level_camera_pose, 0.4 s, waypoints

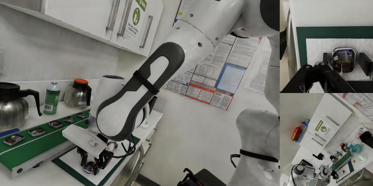R -62 419 418, 0 100 0, -92 0 39, 58. Camera 432, 7 23 97, 96 -29 0
R484605355500600500408500539058

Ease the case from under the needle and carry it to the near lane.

R484604355500600499408501539000
